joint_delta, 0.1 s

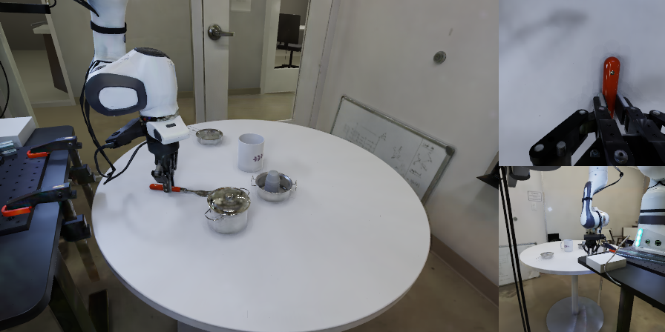R joints 5 43 0 -144 7 187 29, 402 30 14, 0 0 -100, 50 87 0, 17. Camera 333 -599 458, 37 77 -52, 91 -41 6

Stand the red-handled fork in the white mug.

R502474499481502492499483
